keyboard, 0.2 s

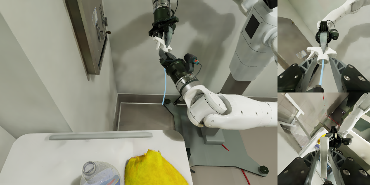R 98 446 615, 2 44 -90, 68 -66 -31, 19. L 103 464 591, -35 -3 94, 74 61 29, 32. Camera 651, 0 77 64, 100 0 0

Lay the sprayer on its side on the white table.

R> d1 f1 z30 L> x32
